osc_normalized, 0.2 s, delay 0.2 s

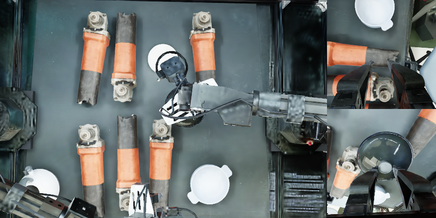R 41 -95 150, -1 -1 -100, 52 -86 1, 26. L -219 -21 152, 5 -49 -87, -100 -10 0, 25. Camera 1 -8 852, 5 -3 -100, 1 -100 3

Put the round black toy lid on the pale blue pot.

[-0.305, -0.122, 0.005, -0.005, -0.002, 0.186, 1.00, 0.002, 0.000, 0.003, 0.000, 0.000, 0.000, 0.21]
